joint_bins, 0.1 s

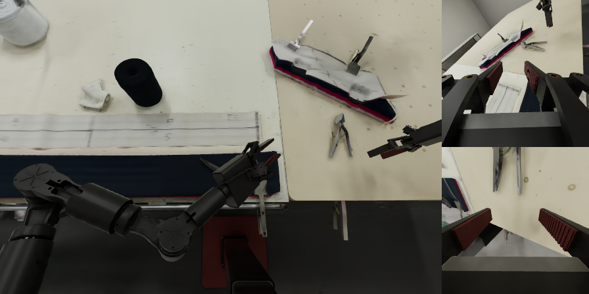R joints -90 35 118 -81 95 115 9, 435 -462 94, -20 43 -88, 4 -89 -45, 86. L joints 29 64 -14 -121 1 65 -53, 430 -42 214, 58 -69 -43, -81 -43 -41, 43. Camera 281 125 742, 29 -2 -96, -1 -100 2

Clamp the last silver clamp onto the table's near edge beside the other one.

145 133 111 125 109 123 144 255 128 128 128 128 128 128 128 130
